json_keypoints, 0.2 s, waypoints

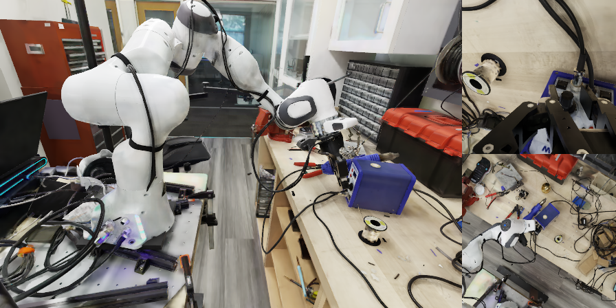R 590 124 71, 32 -40 -86, 23 91 -34, 32. Camera 209 -479 465, 2 90 -44, 100 -1 3
{"arm": {"points": [551.5, 172.0, 174.0, 583.6, 100.1, 79.7, 595.7, 147.5, 62.1]}}

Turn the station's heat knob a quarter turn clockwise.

{"arm": {"points": [551.7, 171.9, 173.9, 583.8, 100.0, 79.7, 596.0, 147.2, 62.1]}}
